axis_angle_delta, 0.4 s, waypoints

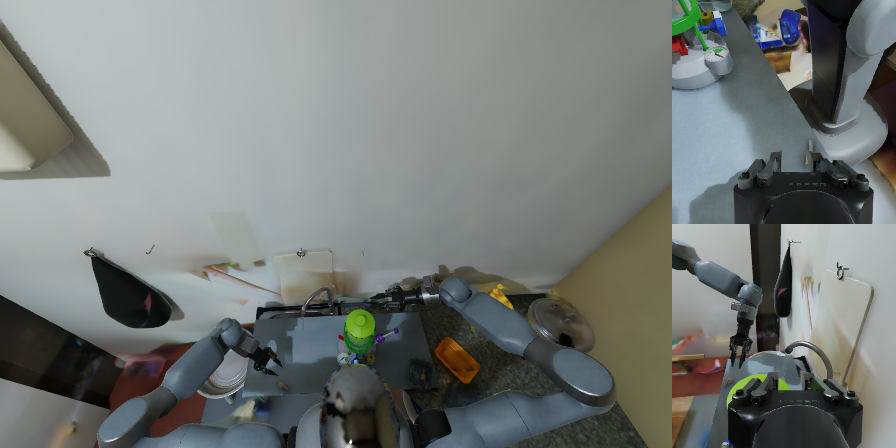R 422 -121 405, 14 89 -43, 99 -15 1, 28. L 283 267 117, -24 -51 -82, -89 46 -2, 33. Camera -41 38 1313, 70 -3 -72, -5 -100 -1

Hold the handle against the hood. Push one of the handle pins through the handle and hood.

right position: 1.9 -2.5 0.0; rotation: 0.96 -0.13 -0.24 10.7; gripper: 2.8
left position: -2.0 2.3 -3.4; rotation: 0.64 -0.17 -0.75 7.4; gripper: 3.4
